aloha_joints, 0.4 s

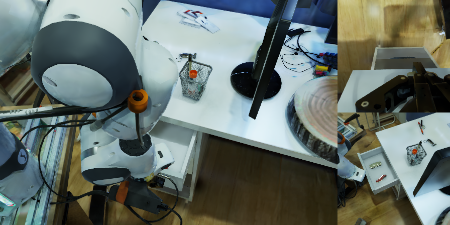R joints -9 52 5 -150 -13 203 -61, 321 42 -89, 2 15 -99, -93 37 4, 0. Camera 362 -338 748, 5 63 -78, 100 -9 0
[-0.164, 0.908, 0.092, -2.625, -0.218, 3.542, -1.065, 0.00]

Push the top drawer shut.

[-0.195, 0.951, 0.100, -2.604, -0.250, 3.564, -1.076, 0.00]
